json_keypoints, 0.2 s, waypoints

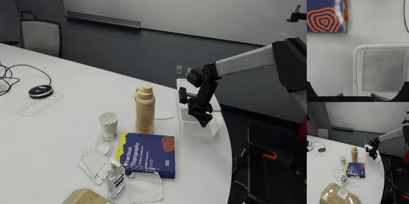R 378 -241 121, 15 7 -99, 33 -94 -2, 53. Camera 374 389 619, 30 -76 -57, -92 -40 4
{"arm": {"points": [359.7, -249.6, 239.0, 365.6, -206.6, 121.3, 389.6, -275.1, 119.9]}}

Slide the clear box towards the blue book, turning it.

{"arm": {"points": [359.8, -246.6, 222.5, 366.2, -204.5, 104.6, 389.3, -273.1, 103.6]}}
